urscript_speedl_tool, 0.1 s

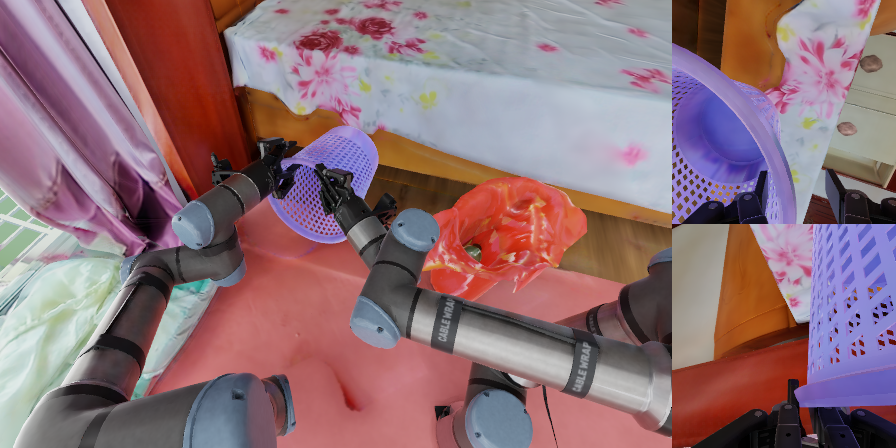R -39 526 566, -52 -17 84, -31 95 0, 13. L -102 524 619, 50 18 85, -14 -95 28, 51. Camera 969, -1 79 62, 100 1 0

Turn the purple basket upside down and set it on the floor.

speedl(in_tool([-0.009, 0.028, 0.008, 0.04, -0.07, -0.27]), a=5) # right
rq_move(254) # right
speedl(in_tool([0.007, 0.000, -0.148, 0.07, 0.00, 0.01]), a=5) # left
rq_move(103) # left
